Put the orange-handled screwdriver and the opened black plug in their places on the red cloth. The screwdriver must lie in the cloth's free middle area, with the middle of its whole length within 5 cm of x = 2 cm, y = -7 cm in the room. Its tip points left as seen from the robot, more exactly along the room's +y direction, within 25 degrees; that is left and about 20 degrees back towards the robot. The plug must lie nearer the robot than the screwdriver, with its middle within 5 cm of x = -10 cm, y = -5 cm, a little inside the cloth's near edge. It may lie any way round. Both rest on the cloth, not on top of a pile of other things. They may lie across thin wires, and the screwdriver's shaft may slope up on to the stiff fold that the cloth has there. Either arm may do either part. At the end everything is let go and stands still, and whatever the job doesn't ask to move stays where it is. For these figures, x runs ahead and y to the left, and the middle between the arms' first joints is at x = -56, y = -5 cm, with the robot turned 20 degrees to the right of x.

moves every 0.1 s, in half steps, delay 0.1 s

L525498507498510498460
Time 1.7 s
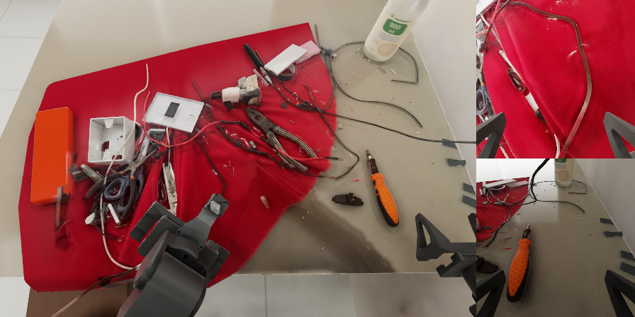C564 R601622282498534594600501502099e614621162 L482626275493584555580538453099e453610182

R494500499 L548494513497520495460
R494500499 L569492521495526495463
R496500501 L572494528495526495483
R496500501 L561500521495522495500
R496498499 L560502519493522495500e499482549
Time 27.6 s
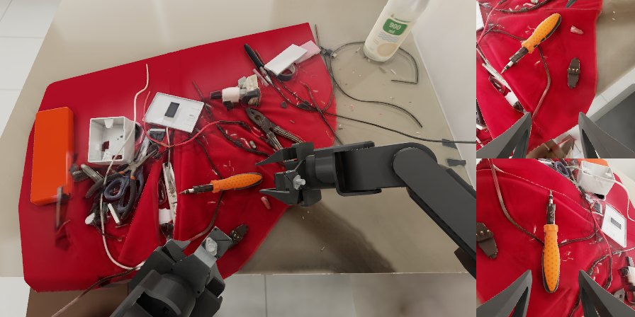C564 R515618297422561514484458589046e609580243 L491612262521581554579519442047e424583183

done
